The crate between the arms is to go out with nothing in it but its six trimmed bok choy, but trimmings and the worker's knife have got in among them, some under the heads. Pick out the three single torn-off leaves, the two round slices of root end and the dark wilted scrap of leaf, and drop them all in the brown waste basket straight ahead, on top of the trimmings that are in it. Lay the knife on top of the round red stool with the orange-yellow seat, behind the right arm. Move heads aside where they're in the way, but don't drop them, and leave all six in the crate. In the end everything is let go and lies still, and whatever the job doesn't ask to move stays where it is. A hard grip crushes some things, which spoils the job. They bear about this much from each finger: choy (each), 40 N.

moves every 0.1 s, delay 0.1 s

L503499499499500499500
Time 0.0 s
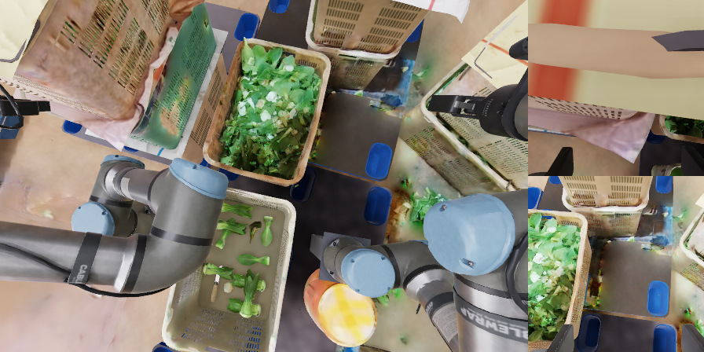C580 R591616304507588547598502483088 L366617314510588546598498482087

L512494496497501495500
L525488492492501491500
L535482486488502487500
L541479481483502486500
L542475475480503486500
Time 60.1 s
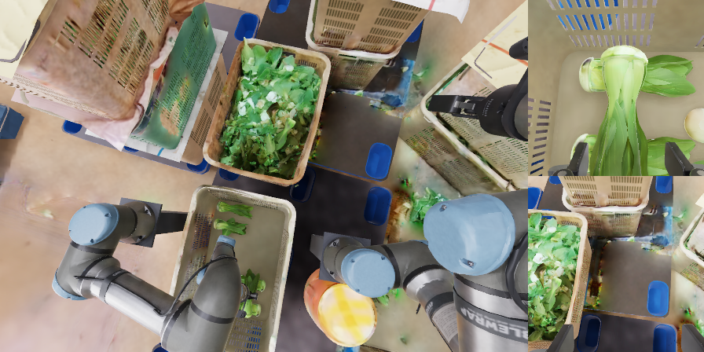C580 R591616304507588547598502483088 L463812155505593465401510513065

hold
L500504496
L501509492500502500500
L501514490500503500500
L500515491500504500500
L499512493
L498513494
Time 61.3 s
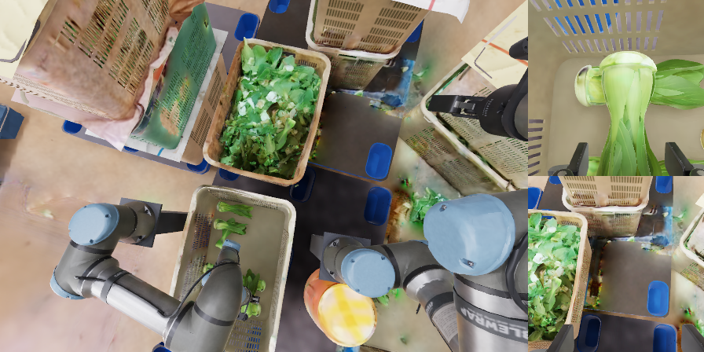C580 R591616304507588547598502483088 L464822148504593464402510516065

L499518496
L498517496
L498512498
L498512497
L498513497
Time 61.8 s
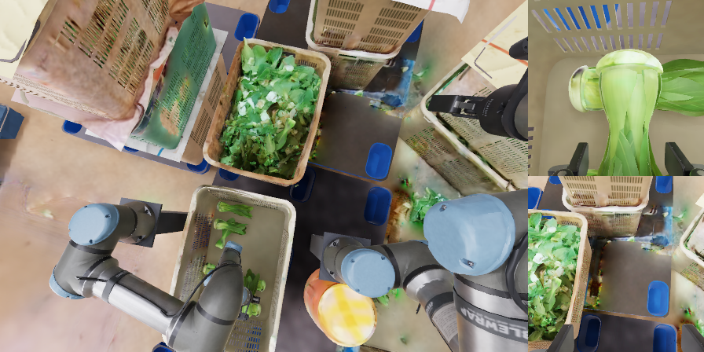C580 R591616304507588547598502483088 L464828146504593464402510516065

L498512497
L498508499
L498506499
L498507499
L498507499
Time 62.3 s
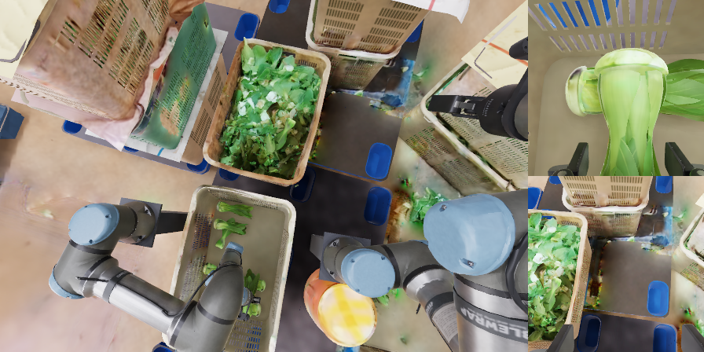C580 R591616304507588547598502483088 L464831144504593464402510516065

L498504501
L498502502
L497501502501500501460
L499501501501500500460
L499500501500500500460
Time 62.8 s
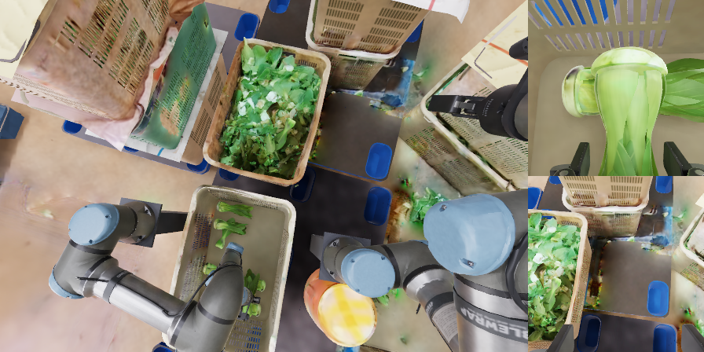C580 R591616304507588547598502483088 L464832145503594465402510516050

L500500500500500500460
L500500501500500500460
L500501502500500500460
hold
hold
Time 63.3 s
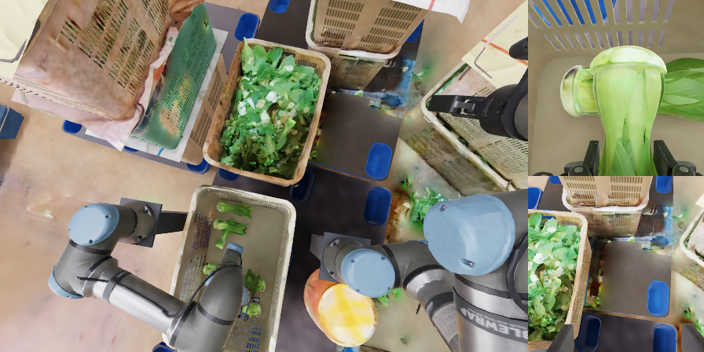C580 R591616304507588547598502483088 L464832145504593464402510517048

hold
hold
L499495502
L499489504
L501484505
L503482505
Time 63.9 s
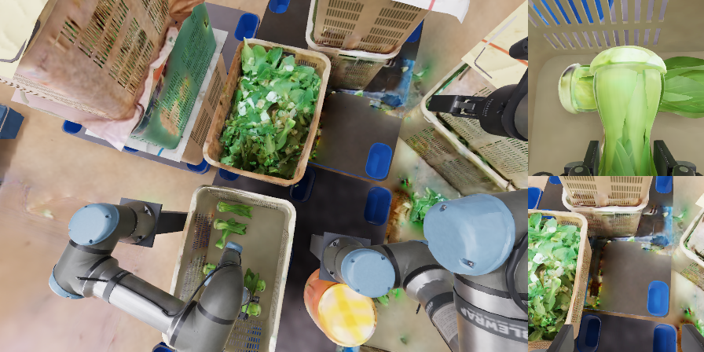C580 R591616304507588547598502483088 L463830146503594465402509517048

L502482505
L502488502
L502489502
L502487503
L502482505
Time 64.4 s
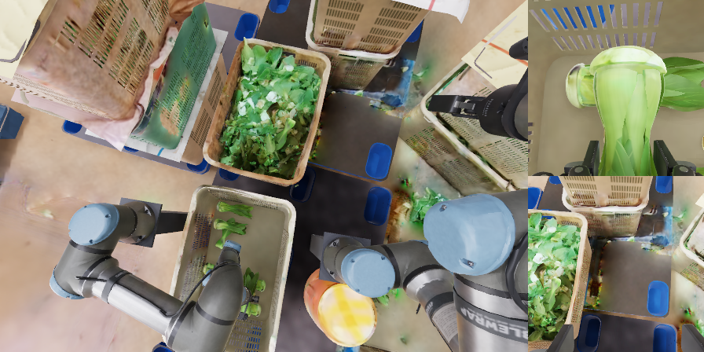C580 R591616304507588547598502483088 L463824148503594465402509517048

L503482504
L502483504
L502489503
L502494501
L503498499
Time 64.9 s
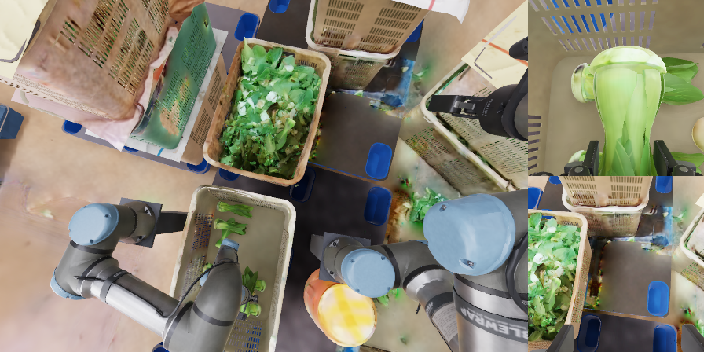C580 R591616304507588547598502483088 L463819150503593465402510517048

L502498499
L502498499
L502498499
hold
hold
hold
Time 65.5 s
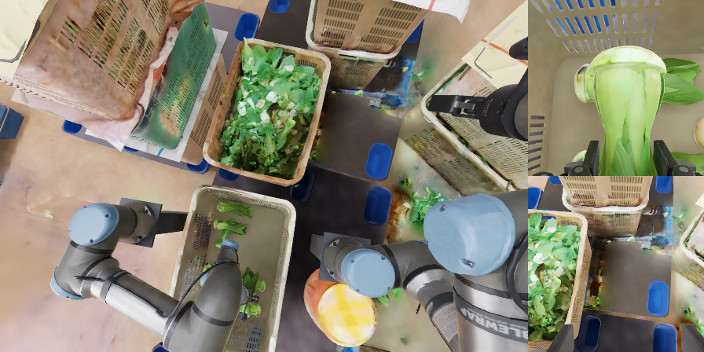C580 R591616304507588547598502483088 L463818150504593464402510517048

hold
L501500502501501500490
L503499509502504500490
L505497520503508499490
L507495530503512499490
L507494536503516498490
L507493540504518498490
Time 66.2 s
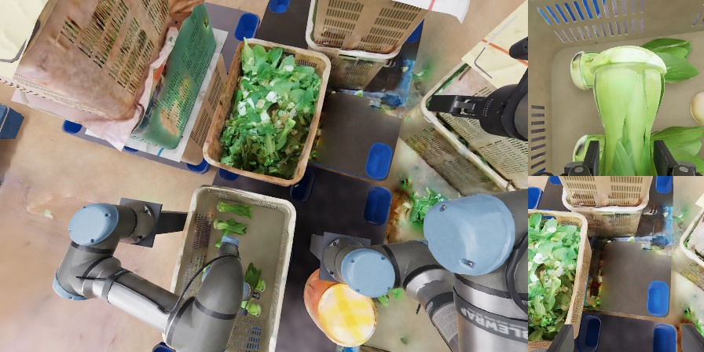C580 R591616304507588547598502483088 L466817159500595468405510531048

L504492542504519498490
L503491542503518499490
L501491539502517500490
L500492533501515500490
L499494526501512500490
